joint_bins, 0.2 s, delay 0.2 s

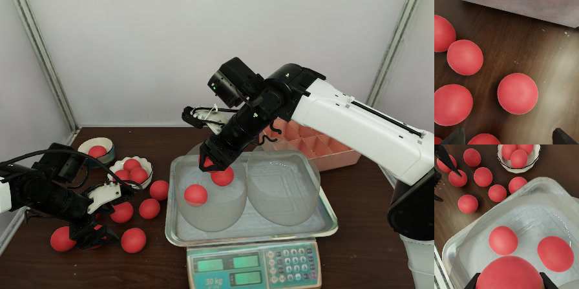R joints 54 120 132 -70 -8 -2, 279 24 249, 20 50 -84, 86 -51 -10, 49. L joints -19 67 43 -44 21 46, 219 257 100, 21 -47 -86, -93 -36 -3, 80. Camera -162 14 657, 77 -1 -64, -1 -100 0

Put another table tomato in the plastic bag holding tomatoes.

128 129 130 127 128 128 124 128 129 129 127 127 127 216
